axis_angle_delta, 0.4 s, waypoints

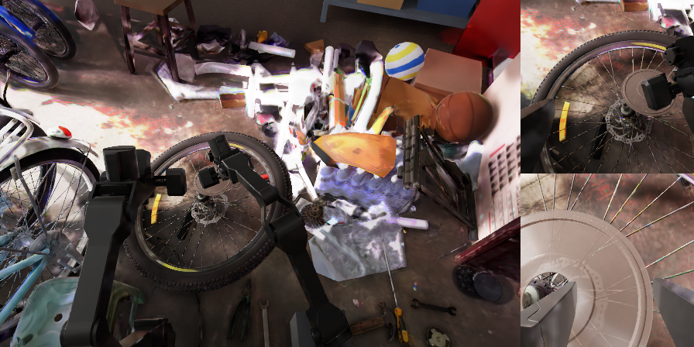R 531 69 224, 49 21 -84, 39 -92 -1, 48. L 353 216 481, 77 0 -64, 0 -100 1, 85. Camera -82 -30 1107, 57 -3 -82, -4 -100 1

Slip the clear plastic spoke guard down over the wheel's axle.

right position: -1.7 6.5 -0.8; rotation: 0.07 -0.29 0.95 4.9; gripper: 4.5
left rotation: 0.18 -0.47 -0.87 0.1
